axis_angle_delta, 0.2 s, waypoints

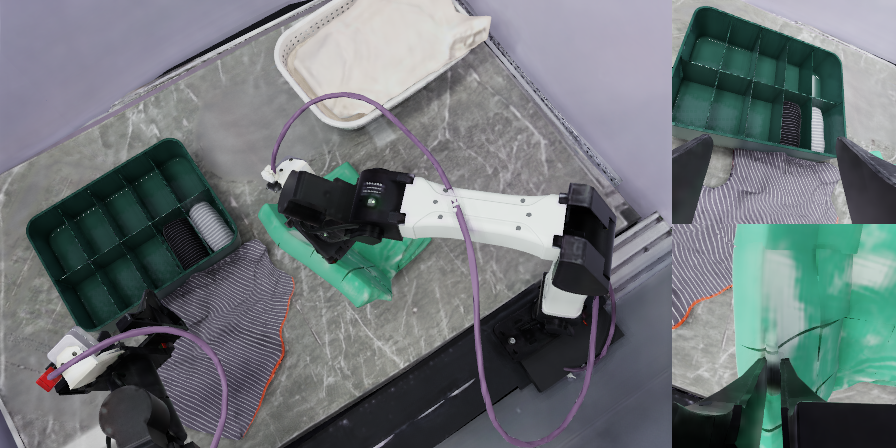R 285 -20 152, 34 24 -91, 31 -94 -14, 9. L 315 272 265, 97 0 -23, 9 -92 39, 86. Camera 56 98 1099, 25 -16 -95, -54 -84 0

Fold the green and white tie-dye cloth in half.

right position: 1.2 -3.6 4.7; rotation: 0.97 0.10 0.20 8.9; gripper: 0.0
left position: 0.0 0.0 0.0
